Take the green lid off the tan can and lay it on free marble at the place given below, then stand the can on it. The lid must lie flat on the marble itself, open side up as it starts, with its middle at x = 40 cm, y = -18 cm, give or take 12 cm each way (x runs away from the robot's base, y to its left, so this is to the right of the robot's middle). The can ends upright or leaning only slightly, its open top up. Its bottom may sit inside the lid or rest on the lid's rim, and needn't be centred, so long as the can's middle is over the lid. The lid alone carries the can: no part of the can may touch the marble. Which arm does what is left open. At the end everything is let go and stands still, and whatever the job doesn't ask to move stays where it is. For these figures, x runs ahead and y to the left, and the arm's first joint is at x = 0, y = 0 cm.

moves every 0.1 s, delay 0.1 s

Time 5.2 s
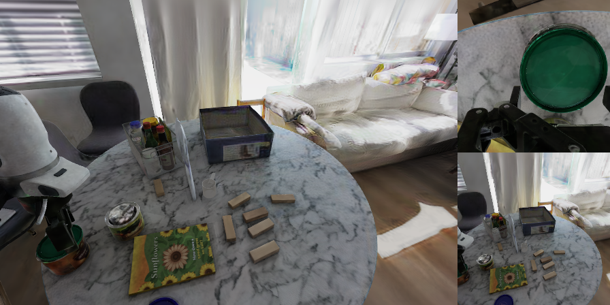C535 R408611319495600495439500580088e366458261

hold
R500500499
R500501499
hold
R500502499
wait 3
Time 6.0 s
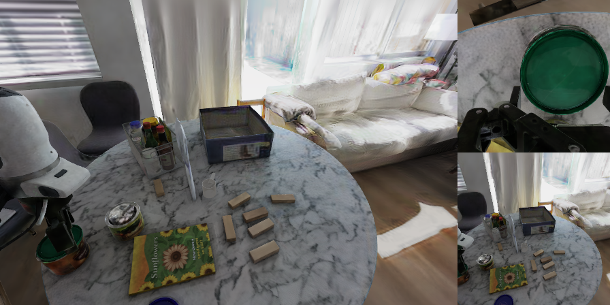C535 R408611318494600495439501580088e367458262

hold
hold
R501500500501500500460
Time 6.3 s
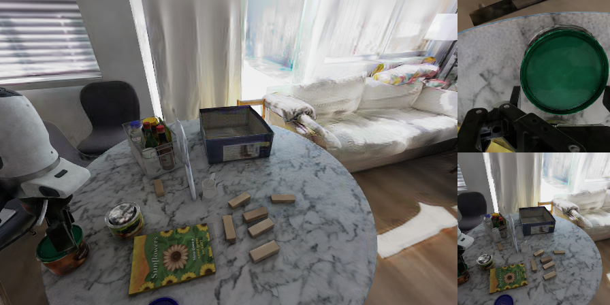C535 R408612318494600495439501580088e367458262

R501499500501500500460
R500499500501500500460
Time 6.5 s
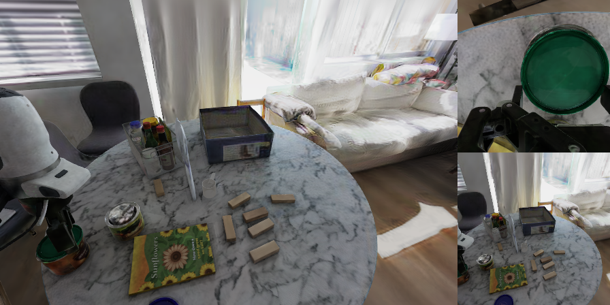C535 R408612318494600495439500580082e367458262

R500499500500500500460
R499495500500500500460
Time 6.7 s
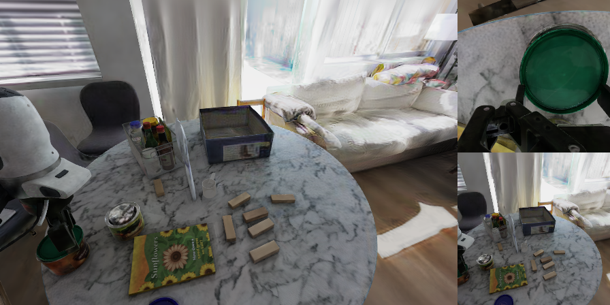C535 R409611318494600495440500580079e367458262

R499490500500500500460
R499473500
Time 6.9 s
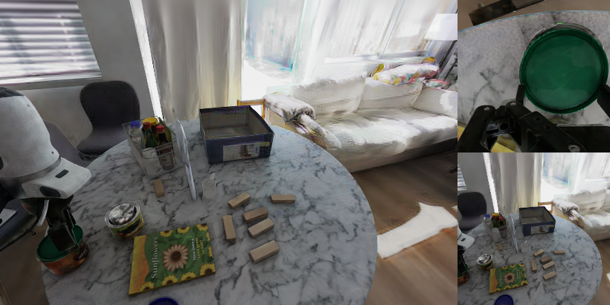C535 R409611318494600496440500580079e367458262

R498457499
R498455499
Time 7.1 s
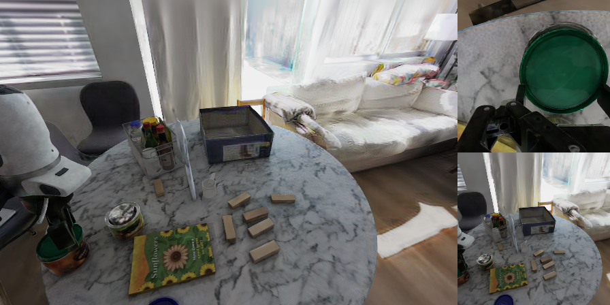C535 R409609319494600495439500580079e365457260

R499459498
R498473495
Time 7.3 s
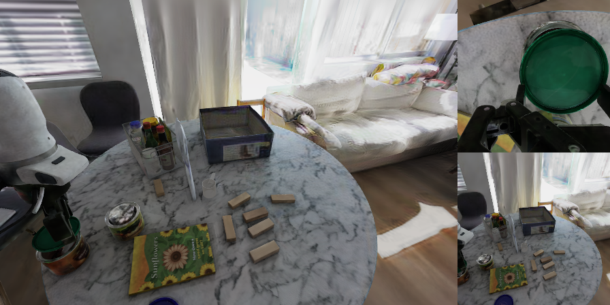C535 R409603320493600496439499579079e361457254

R497485494
R497493493
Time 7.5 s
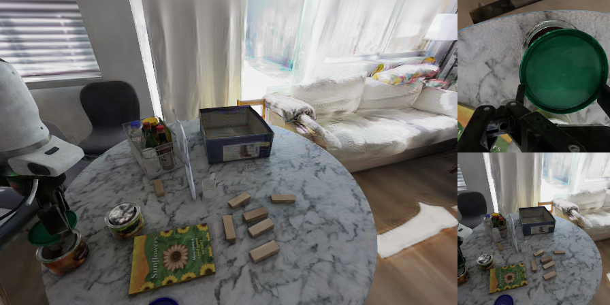C535 R409599320494600497439499579079e358458250

R497497493
R497498493
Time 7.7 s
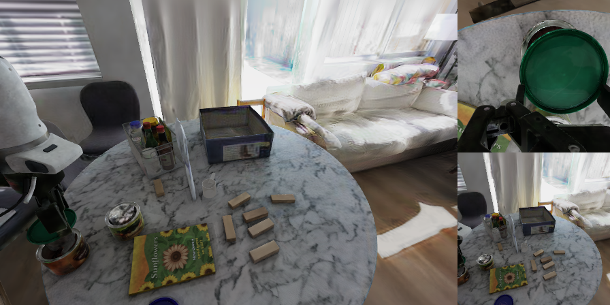C535 R409598320494600497439499579079e358458249

R497498493
R498497494
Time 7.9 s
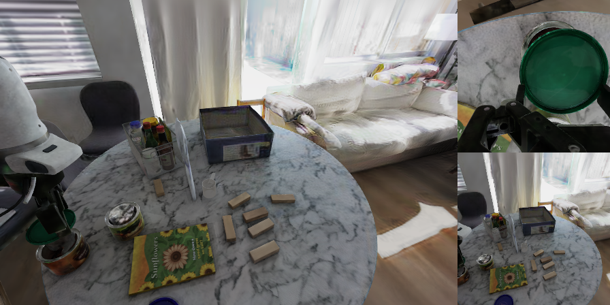C535 R409598320494600496439499579079e358458249

R499497495
R500498496
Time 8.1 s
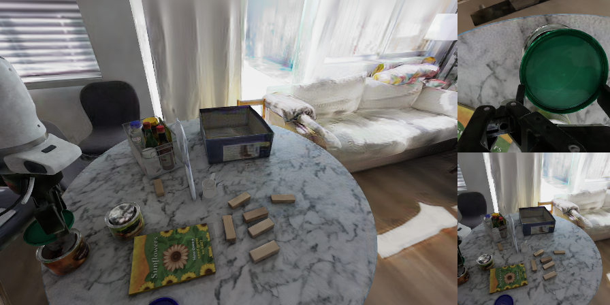C535 R408598319493600496439499579079e357458249

R501499497
R502500498
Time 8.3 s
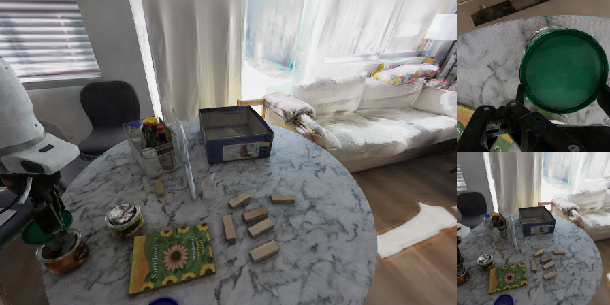C535 R408598319493600496439499579079e357458248

hold
hold
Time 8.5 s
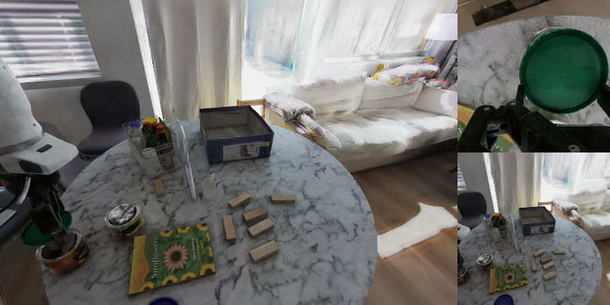C535 R408598318494600496439500579079e356458247

hold
hold
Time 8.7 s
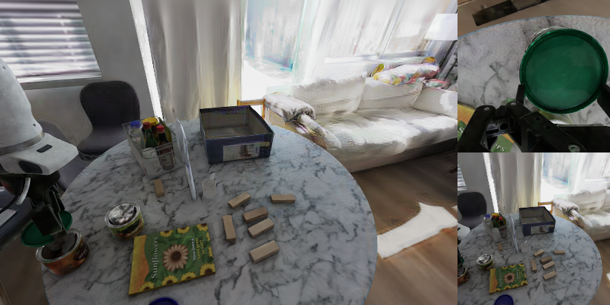C535 R408598318494600496440500580079e356458247

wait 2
R505502498500502500490
R510503495500504500490
R521505487500509500490
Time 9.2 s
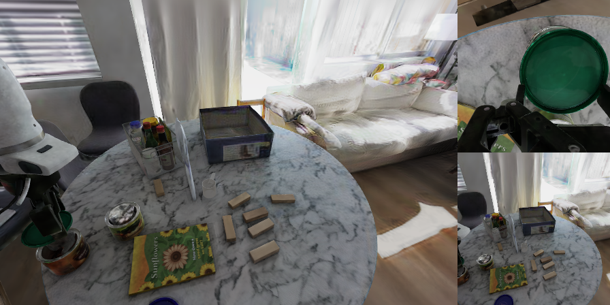C535 R409598318494600496440500580079e356458247

R531508481500513500490
R535510479500515500490
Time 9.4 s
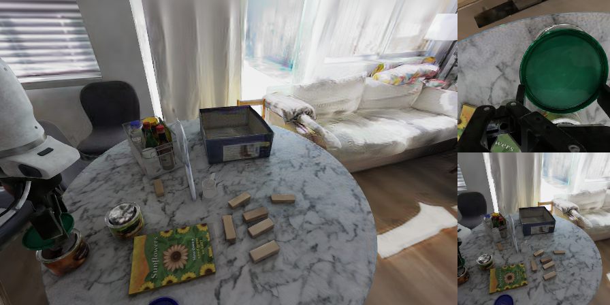C535 R411598315494600496444500583079e356458248

R539512479501516500490
R542513480501516499490
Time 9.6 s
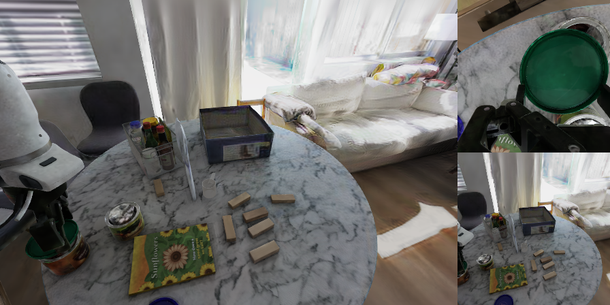C535 R416599311493600496451500587079e357458249

R542513481501516499490
R540520483500514500490
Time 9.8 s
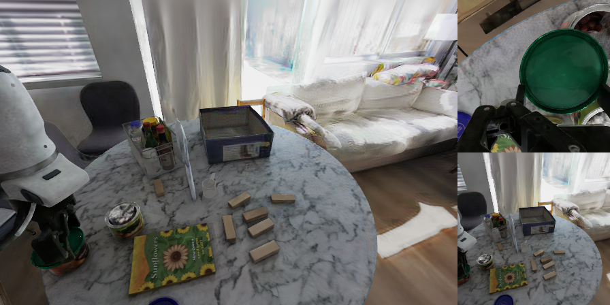C535 R422600307493600497459500591079e359458250

R538528485500511500490
R534533487500509500490
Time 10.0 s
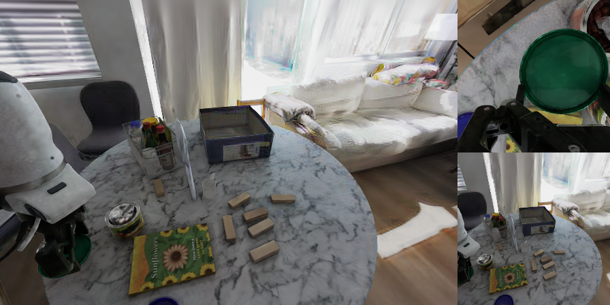C535 R427602304493600498466500594079e362457253

R528540491499506500490
R523543494499503500490
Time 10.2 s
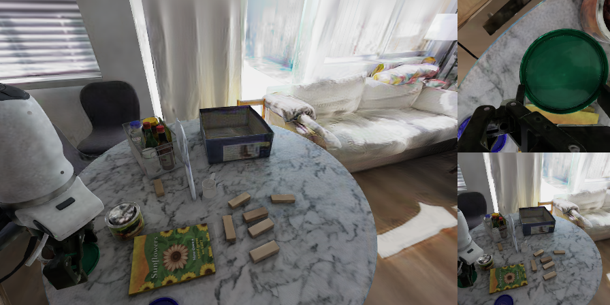C535 R430606301493600498471500596079e367457256

R519542497500502500490
R516538499
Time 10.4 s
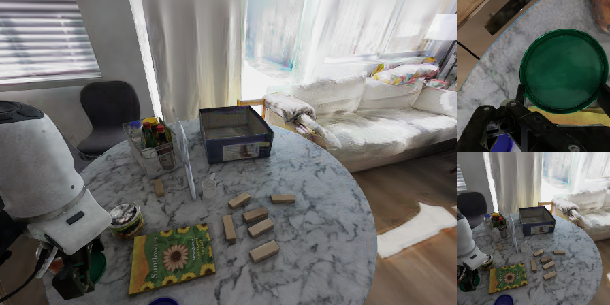C535 R433611300493600498473500596079e373458261

R514527501
R512523502
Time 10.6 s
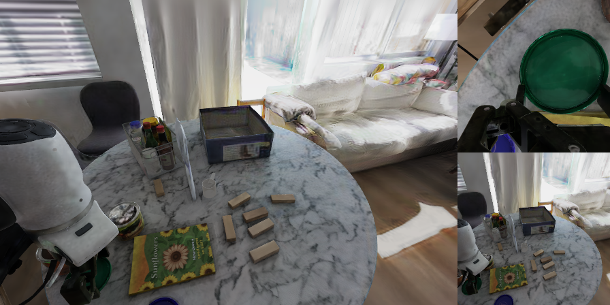C535 R434616299493600498474500597079e378459265

R510519503
R509518503
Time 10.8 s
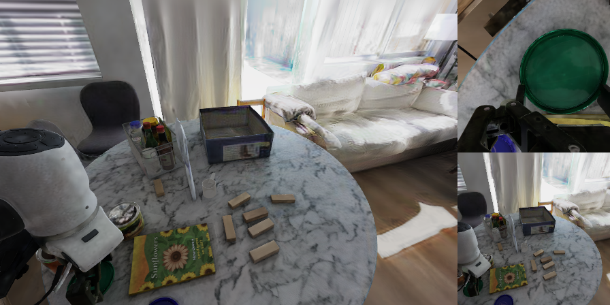C535 R434619299493600497474501597079e381460268

R507517504
R506513505
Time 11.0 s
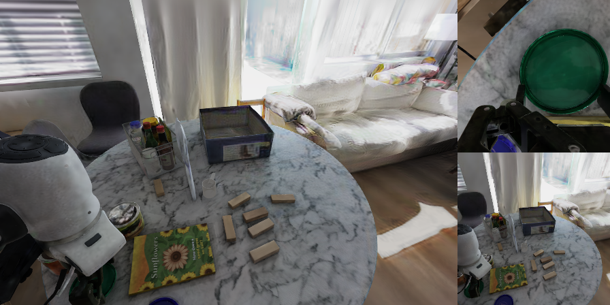C535 R435621299492600498475500597079e383461270

R506512505
R506512506
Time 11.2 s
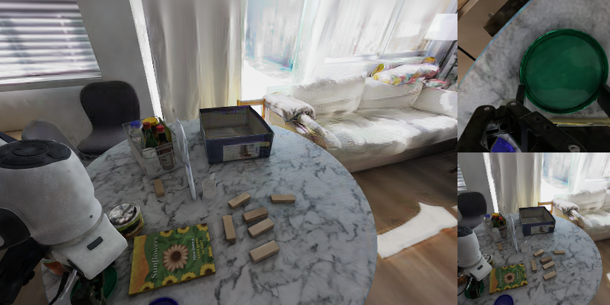C535 R435623298492600497475501597079e385462271

R505513506
R505513505
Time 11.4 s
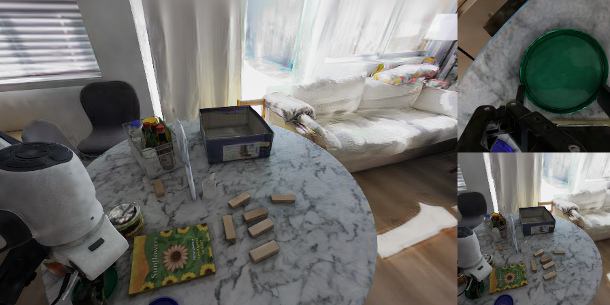C535 R435624299492600498475500597079e386462272

R505512505
R506509504
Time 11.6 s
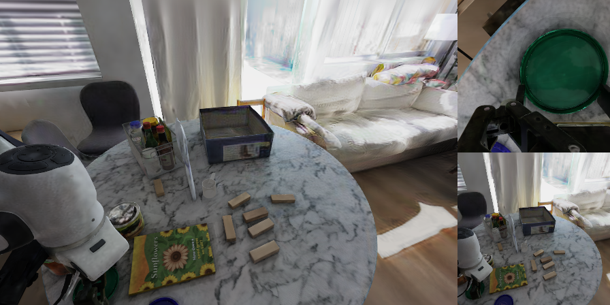C535 R435625299492600498474500597079e387463273

R506507504
R506505504
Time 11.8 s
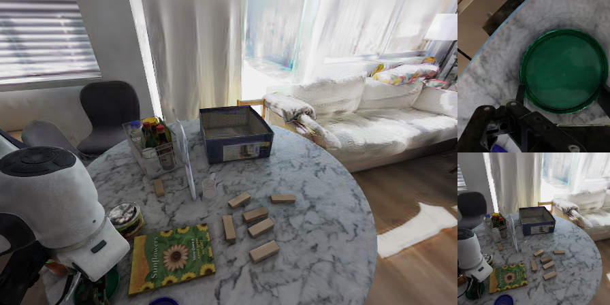C535 R435626299492600497474500597079e388463274

R506504504
R506504504
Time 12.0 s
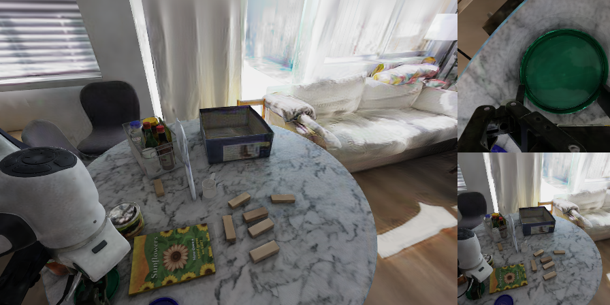C535 R435626299492600498474500597079e388463274

R505504503
R503503502
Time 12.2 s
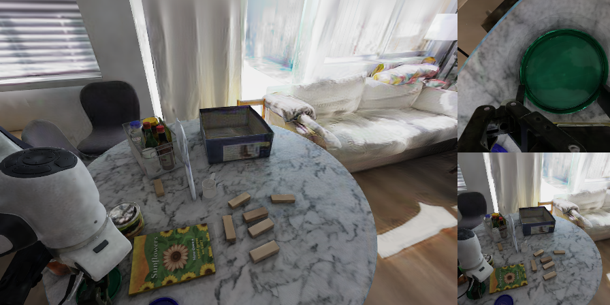C535 R436626300493600498474500597079e389464275

R501502501
hold
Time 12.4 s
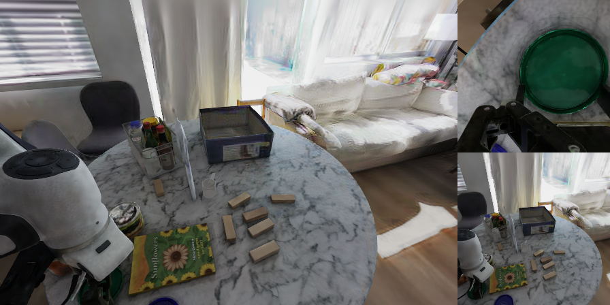C535 R436627300493600498473500596079e389464276

hold
hold
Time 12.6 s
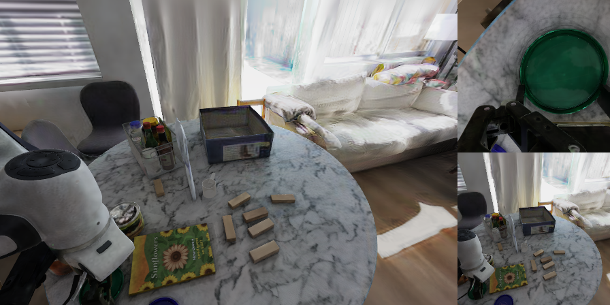C535 R437627300493600498473500596079e390464276

R500499500500500500514
R500499500500500500509
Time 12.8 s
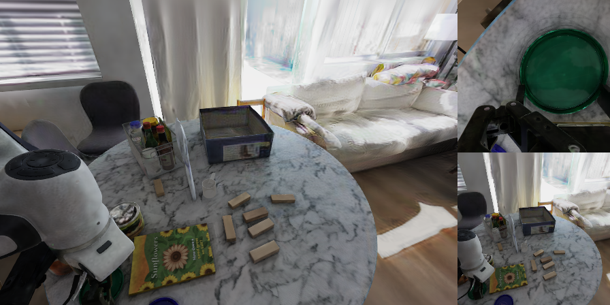C535 R437627300493600498473500596079e390464276

R500499500500500500509
R500499500
